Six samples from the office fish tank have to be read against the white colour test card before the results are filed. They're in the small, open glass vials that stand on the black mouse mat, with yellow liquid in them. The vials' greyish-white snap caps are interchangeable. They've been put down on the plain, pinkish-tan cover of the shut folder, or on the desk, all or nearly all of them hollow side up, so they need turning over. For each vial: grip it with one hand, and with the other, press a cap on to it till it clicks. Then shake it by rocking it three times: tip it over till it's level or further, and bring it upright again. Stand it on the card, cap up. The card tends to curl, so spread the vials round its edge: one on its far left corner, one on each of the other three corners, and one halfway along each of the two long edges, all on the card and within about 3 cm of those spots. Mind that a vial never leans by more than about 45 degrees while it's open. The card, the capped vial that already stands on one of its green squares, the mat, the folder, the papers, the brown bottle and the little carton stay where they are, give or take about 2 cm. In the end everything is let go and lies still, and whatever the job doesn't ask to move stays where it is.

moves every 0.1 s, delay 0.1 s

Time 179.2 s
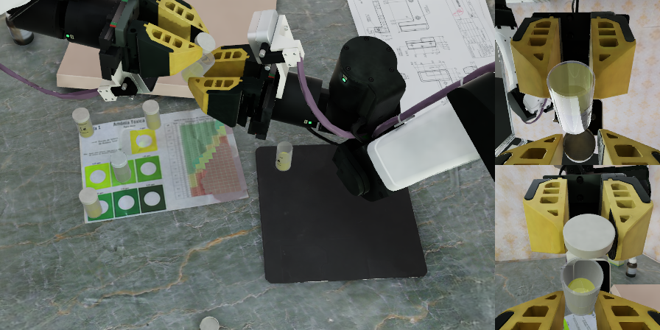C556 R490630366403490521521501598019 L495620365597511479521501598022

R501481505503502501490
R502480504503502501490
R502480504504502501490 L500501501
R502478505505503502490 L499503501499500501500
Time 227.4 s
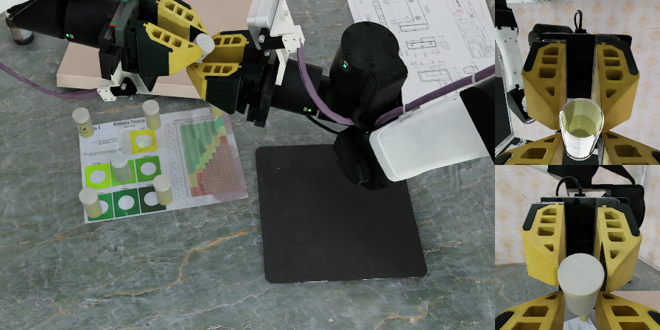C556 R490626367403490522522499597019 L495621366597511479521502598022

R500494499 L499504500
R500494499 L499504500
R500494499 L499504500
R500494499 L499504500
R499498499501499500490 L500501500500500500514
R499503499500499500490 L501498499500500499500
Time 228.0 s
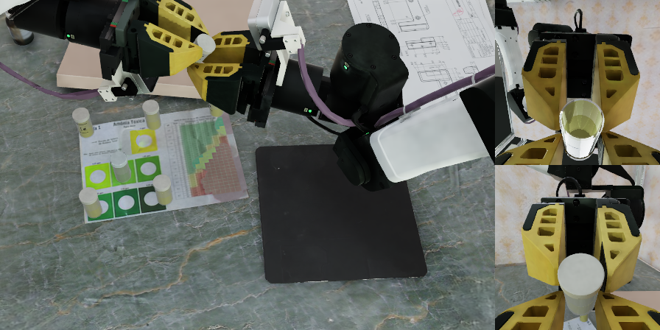C556 R490626367403489522523499597019 L495621365597511479521502598024

R498506499498499498490 L501497499
R496508497497498498490 L500497499499500499494
R496508497497498498490 L500497498499500500509
R496508497497498498490 L500497498499500500511
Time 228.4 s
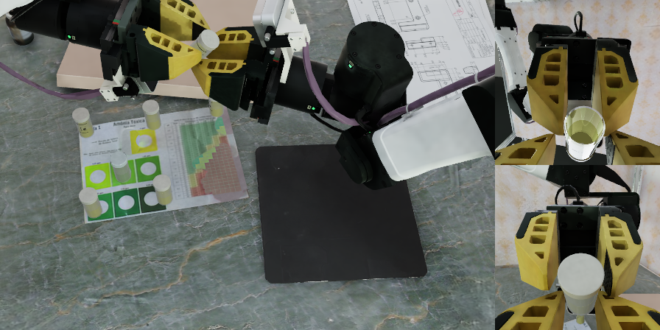C556 R491625368403488523523498597019 L495621366597510479521500598034

R498512497497498498490 L500497497499500500508
R500516495496498498490 L500497497
R505522494495500495490 L500496498
R509527494494502492490 L500495498
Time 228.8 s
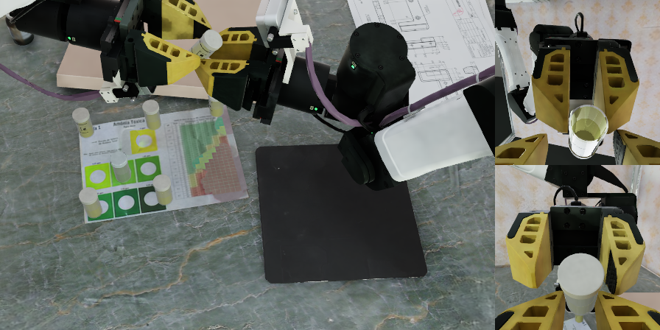C556 R492625368404488524524498597019 L495622366597510479521501598043

R512533492491504487490 L500494498516502496500
R513551493485506481490 L501487499533504489500
R514576495476509475490 L502483499554508482500
R509588502471508475490 L502482499546507483500
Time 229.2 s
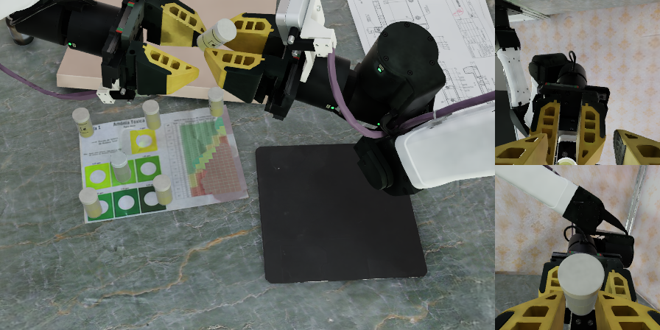C556 R496615362405480523526484595019 L494626366596517479522495597043

R504590506469506477490 L502479499533505485500
R501585508470504480490 L502479499518503488500
R500582507471503481490 L502479499511502490500
R500580506472502482490 L502479499508502491500
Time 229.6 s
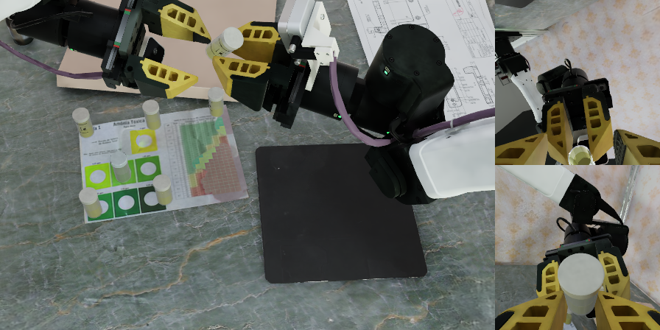C556 R498617362405487529531483594019 L494626366596517479526462589043

R500578505472502483490 L502479499506501491500
R500573504473501484490 L502479500504501491500
R505572498473504481490 L502480501526504487500
R509566491474506479490 L502482500546506484500
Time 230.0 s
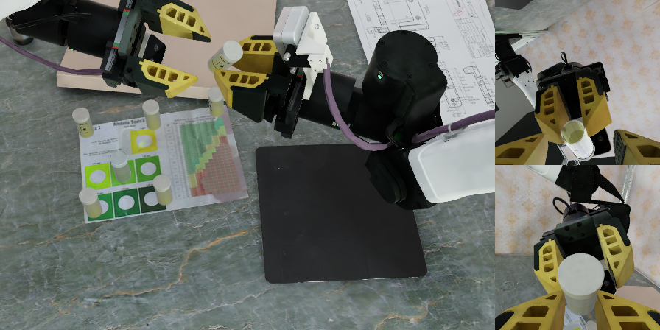C556 R498625362405495532532489594019 L495625366596516479526455585043

R511554485478507480490 L501487500555507483500
R510535483483506483490 L501490499552507485500
R508523483487505485490 L501491499552507485500
R505524482487503486490 L501491499549506486500
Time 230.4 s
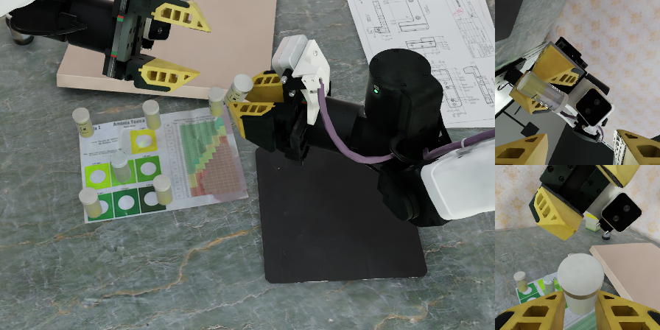C556 R502635361409512540539496592019 L495623366597514479523419554043

R504527481486502486490 L500491499544505487500
R504529482486502486490 L500491500541505488500
R503526483487501489490 L500491499531504490500
R503524483487501489490 L501491499532504490500
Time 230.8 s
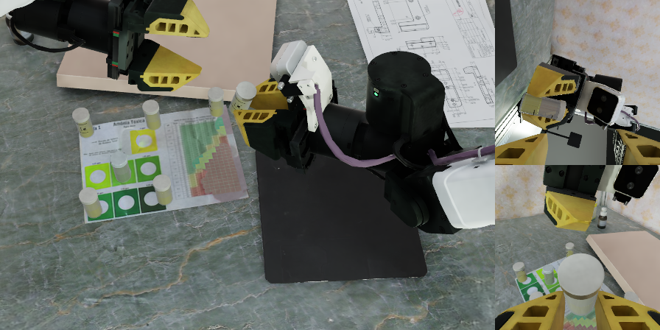C556 R504637359412519543543496590019 L495623366597514478517403516043

R503523482487502488490 L501491499533504490500
R503521481487502487490 L501491500535504489500
R502520482488501489490 L500491500527503491500
R502521485488499491490 L500491500519502493500
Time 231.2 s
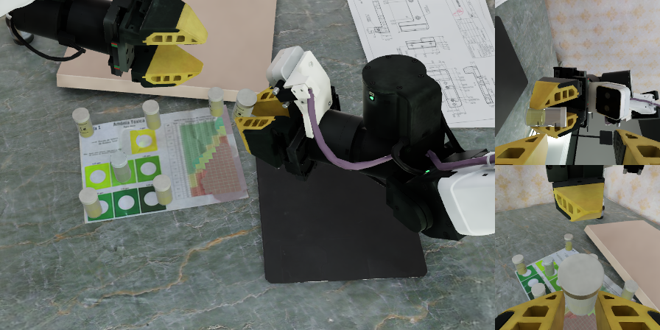C556 R504638357415525546547496588019 L495623366597514478511401488043

R502521487489499492490 L500491500511501495500
R501519487490498493490 L501491500507501495500
R501517487490498494490 L501491499504501496500
R500516487491497494490 L501491499503500496500
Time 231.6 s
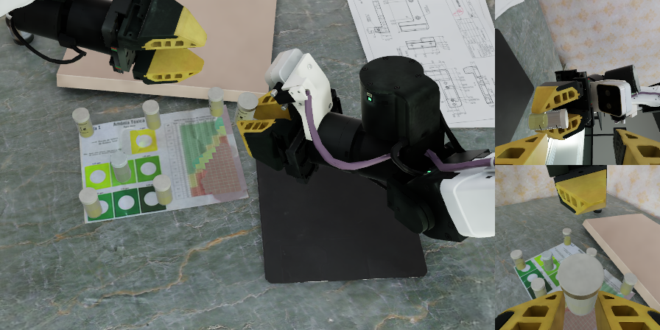C556 R505639357416529547548496588019 L495623366597514478508403477043

R500514488491497495490 L500492500501500497500
R500513490493498496490 L500494500
R501511493494499496490 L500495499
R501509495495499497490 L500496499
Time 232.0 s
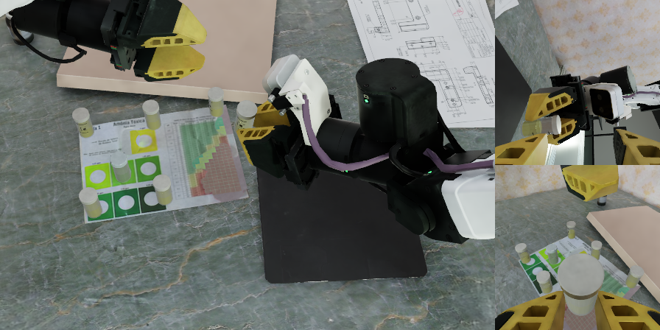C556 R505641355417533545547499588019 L495622366597511478506403475043

R501507497496499498490 L500497499
R500503499 L500497499
L500497499
R499498500 L500498499
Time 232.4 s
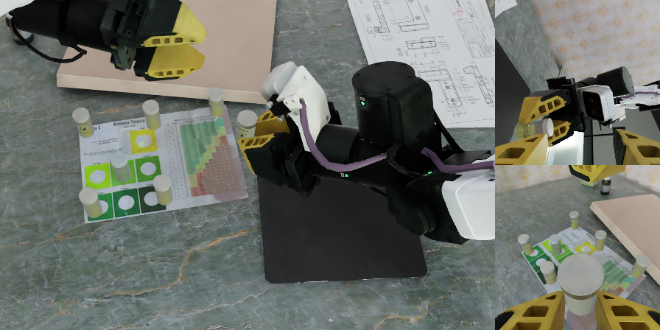C556 R505644353418537543547501588019 L495622366597511478505403475043

R499497501 L500498499
R499497501
R499497501
R499497501
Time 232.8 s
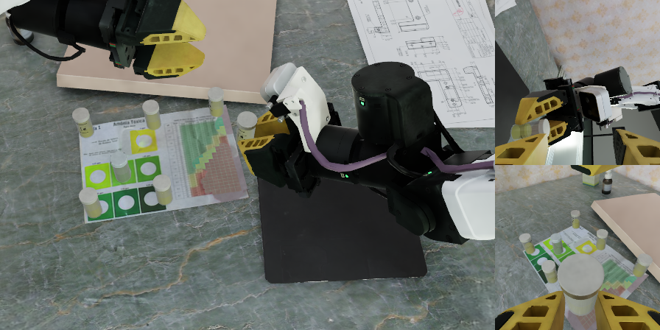C556 R505644353417537542546501589019 L495621366597511478505403475043

R499497502 L500502501
R500497502 L500503500
R500497502 L500502500
R500497502481509511490 L500504496502500503500
R499497501461517521490 L500505492505501506500
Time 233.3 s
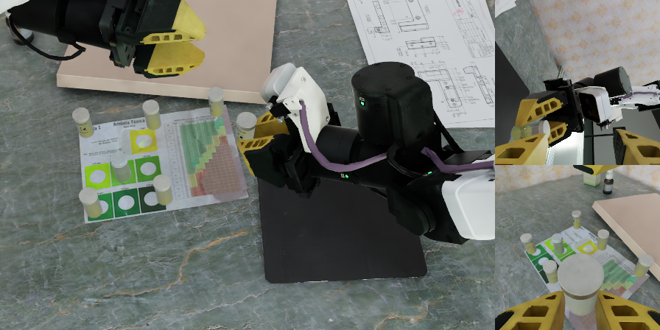C556 R505644353417537542546503589019 L495621366597511479505403475043

R499497502444524529490 L499508486509501511500
R500497502436528533490 L499511482514501516500
R500497502432529535490 L498515478517501519500
R500498502429530536490 L498517480520500521500
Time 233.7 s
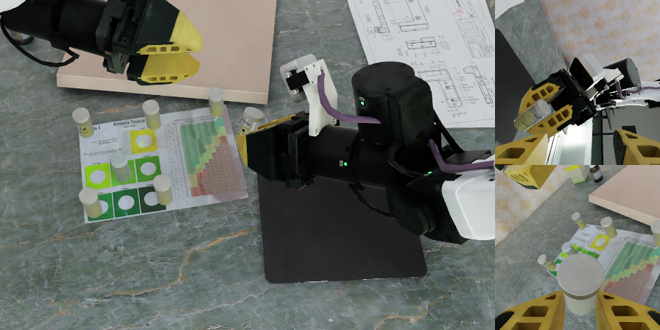C556 R505644353417537542556554563019 L494621362596520479513406469043

R500498502428531537490 L497520485521499521500
R499498502427531537490 L494522489521498522500
R499498502427531537490 L492523494521496522500
R500498502427531537490 L491523497520494521500
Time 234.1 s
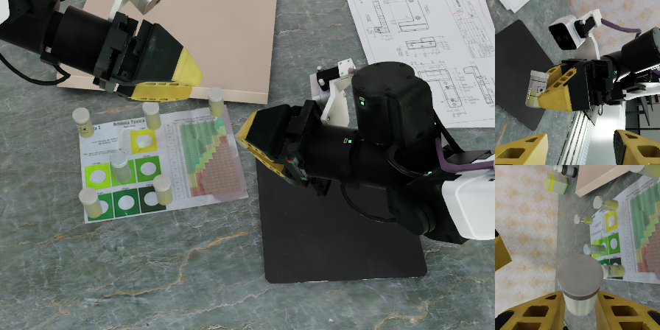C556 R505644353417537542543590505019 L493623354592537484526415455043

R500498502443525530490 L489521499520493520500
R500499502458518522490 L488519502521491520500
R500499502495503503490 L486516506522490519500
R500499502526490488490 L485515508522489518500
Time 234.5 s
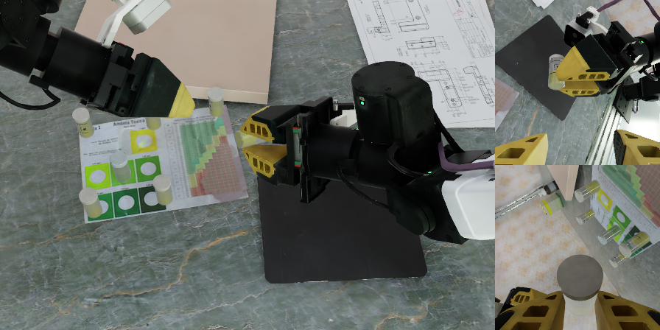C556 R505644353417537541508582443019 L489628349583555498543432441043

R500499502549481476490 L483512511522487517500
R500499502562476470490 L482511513522486517500
R500499502569473466490 L480508515523485516500
R501499503572472465490 L479505517523484514500
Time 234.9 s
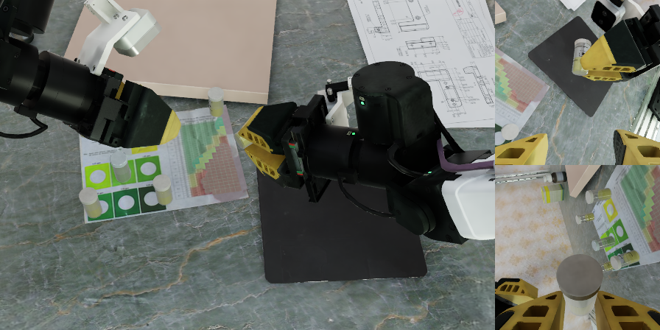C556 R505644353417537541532593482019 L485630347574565516558451435043

R501499503574471464490 L478503518523483513500
R501499503574471464490 L477500519524482512500
R500498503574471463490 L477497519524481511500
R500498503575471463490 L475495520524480509500
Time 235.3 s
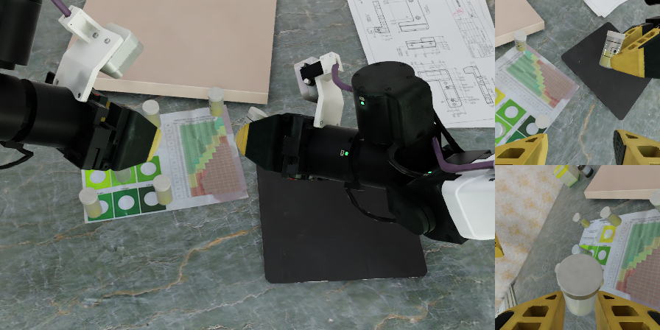C556 R505644353417537542555565552019 L479632346564568537570470435043

R501498503562476470490 L476492520522480508500
R501498503549481476490 L477490521521481506500
R501498503511497495490 L480489520519483505500
R500498503480510511490 L481489519517484504500
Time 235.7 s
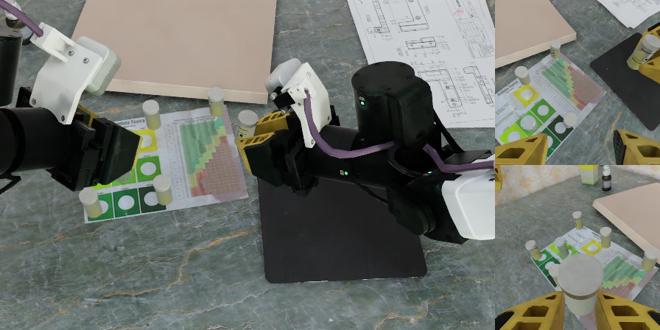C556 R505644353417537542548512587019 L472632346553564556580485441043

R500498502475512513490 L486489518513487503500
R500498502461517520490 L487488516513488502500
R501498503452521524490 L487489515513488502500
R501498503458519522490 L489491513511490502500
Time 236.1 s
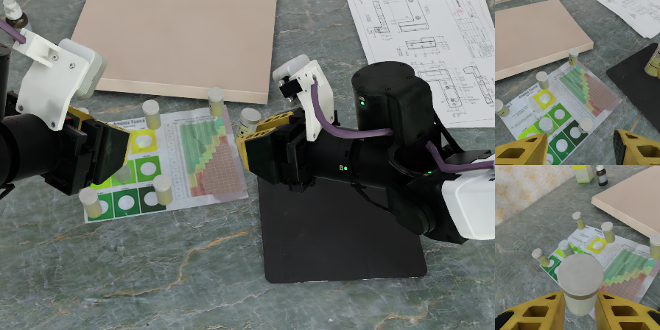C556 R505644353417537542554538575019 L469632347547559565584492447043

R500498502452521525490 L489489513511490501500
R500498502445524528490 L489488514511490501500
R500498502436528533490 L489489513511489501500
R500498502431530535490 L489488512511489501500
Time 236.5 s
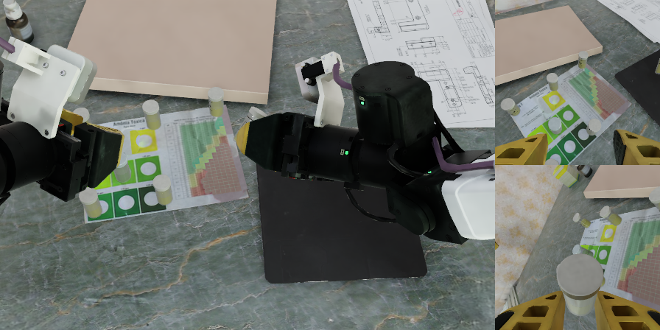C556 R505644353417537542552578534019 L467631347544556570587495450043

R500499502429531536490 L491489512510491501500
R501499503428531536490 L492489513508492501500
R501499503441526530490 L494490513507493500500
R501499503454521524490 L495490513506494500500
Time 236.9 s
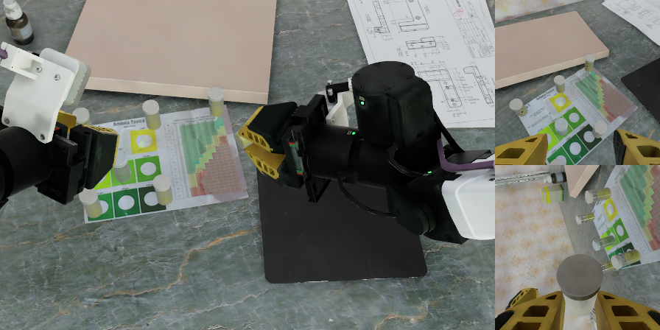C556 R505644353417537541522591464019 L465631347541554574588497453043

R500499502491505505490 L495490512506494500500
R501499503523492489490 L495491512506494501500
R501499503548482477490 L496492511505495501500
R501499502561476470490 L497495508504496500500
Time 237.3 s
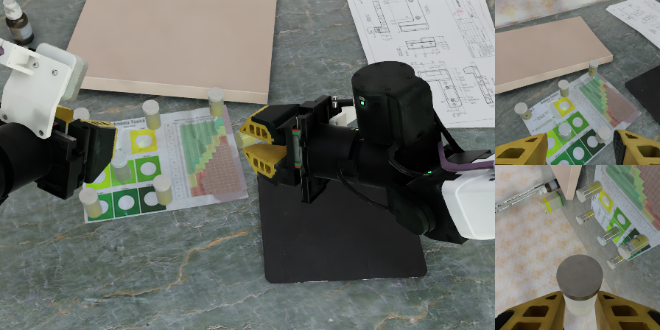C556 R505644353417537541515587454019 L465629349539551576589499455043

R500499502568473467490 L499498505
R500499502571472465490 L500500502
R500499502573471464490 L501503500
R500499503574471464490 L501503499
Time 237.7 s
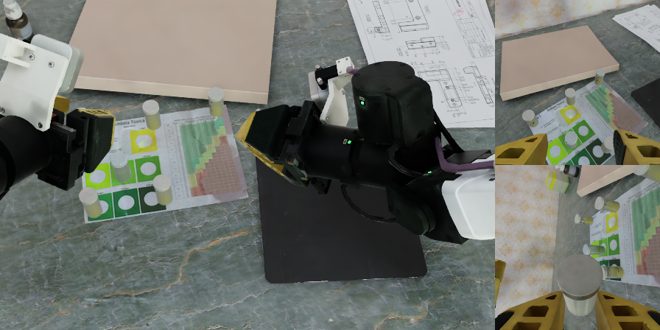C556 R505644353417537542547586518019 L464628351537549579591500458043

R501499503574471463490 L500503499
R501499503575471463490 L500503499
R501498503562476470490 L500503499
R501498503549481476490
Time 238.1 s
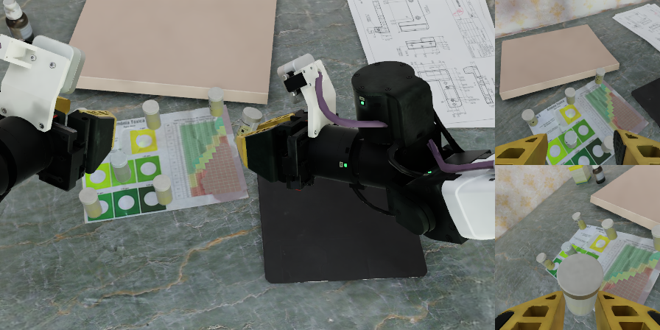C556 R505644353417537542554534577019 L464628351536549579591500458043

R501498503511497495490
R500498502479510511490
R500498502454520523490
R500498502441526530490
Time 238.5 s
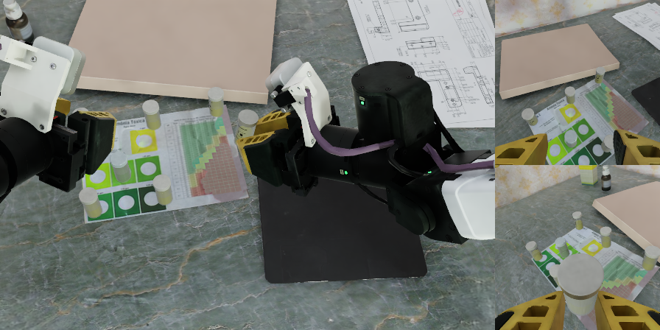C556 R505644353417537542551522583019 L464628351536549579591500458043

R500498503434529534490
R501499502430530535490
R501498503428531536490
R501499503428531537490
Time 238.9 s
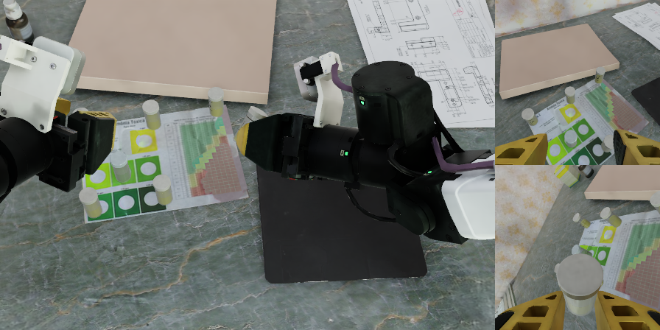C556 R505644353417537542552577537019 L464628351536549579591500458043

R500499502427531537490
R500499502427531537490
R500499502440526531490
R500499502453520524490
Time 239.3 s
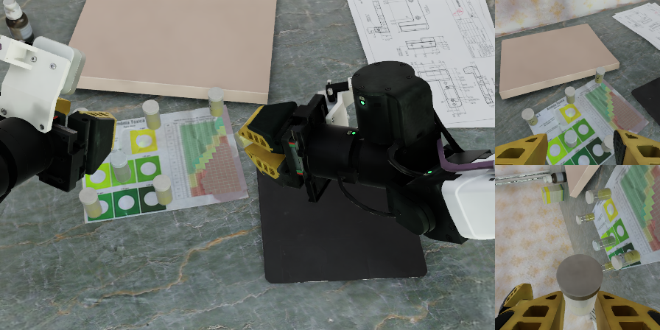C556 R505644353417537541522591464019 L464628351536549579591500458043

R500499502491505505490
R500499502523492489490
R500500502547482477490
R501499502561476470490
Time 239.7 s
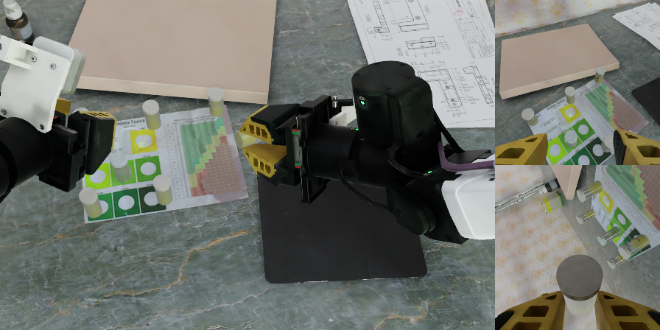C556 R505644353417537541515587454019 L464628351536549579591500458043

R501499503568473467490
R501499502571472465490
R500499502573471464490
R500499502574471463490
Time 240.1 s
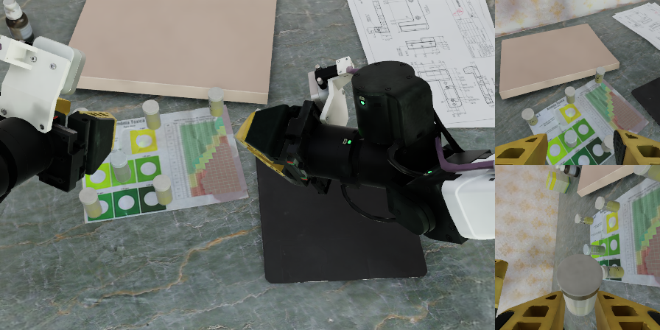C556 R505644353417537541544589509019 L464628351536549579591500458043

R501499503574471463490
R501499503575471463490
R501499503555479473490
R501499503535487483490
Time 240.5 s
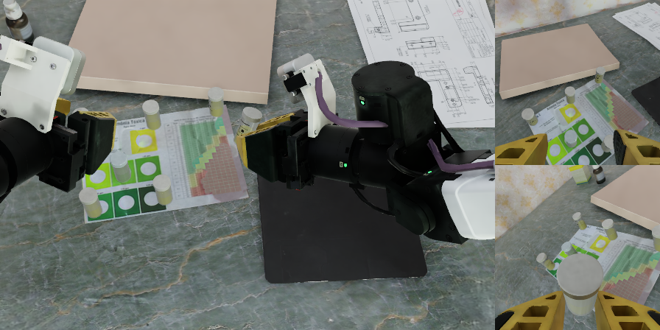C556 R505643353417537541555542573019 L464628351536549579591500458043

R501499503518494491490
R501499503510498496490
R500499502506499498490
R500499502504500499490
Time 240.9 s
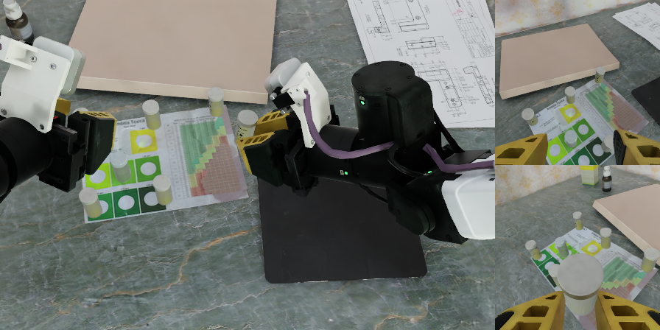C556 R505643353417537541549513586019 L464628351536549579591500458043

R501499503
R501499503
R501499502
R500499502
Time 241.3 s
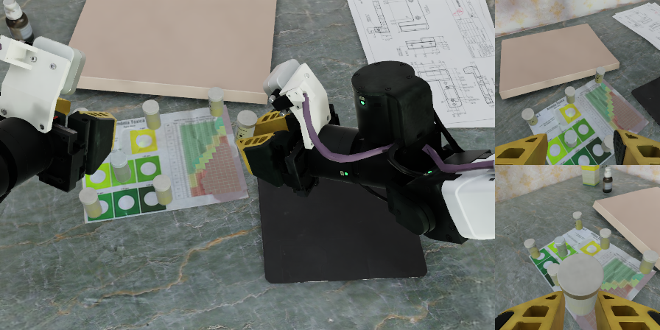C556 R505643353417537541548510587019 L464628351536549579591500458043

R500499502
hold
hold
hold
